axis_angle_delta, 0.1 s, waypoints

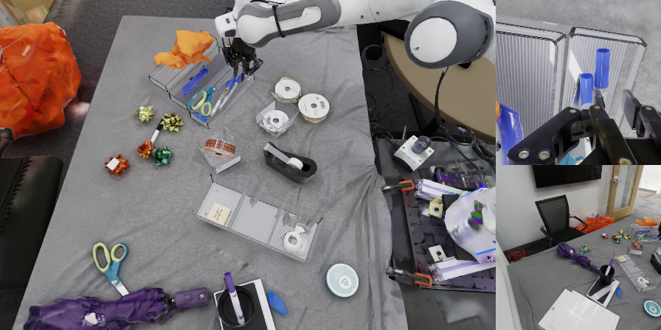R 627 -468 57, 14 10 -99, -90 44 -8, 26. Camera 555 261 852, 3 -45 -89, -100 -6 0

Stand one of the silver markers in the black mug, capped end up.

position: 1.7 -1.1 -0.6; rotation: -0.24 -0.74 0.63 4.5; gripper: 2.6
